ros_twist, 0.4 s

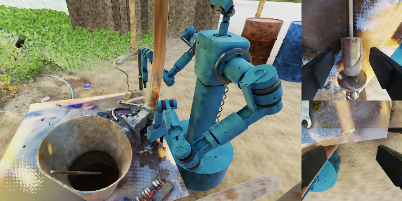R 384 -422 132, 1 -1 -100, 1 -100 1, 72. L 350 162 22, 0 1 -100, -86 -51 -1, 51. Camera 476 858 835, -9 -82 -56, -99 11 0

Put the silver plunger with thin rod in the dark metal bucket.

right_twist: {linear: {x: 0.000, y: 0.000, z: 0.000}, angular: {x: 0.00, y: 0.00, z: 0.00}}
right_gripper: {position: 0.072}
left_twist: {linear: {x: -0.005, y: 0.004, z: -0.008}, angular: {x: 0.00, y: 0.02, z: 0.00}}
left_gripper: {position: 0.000}
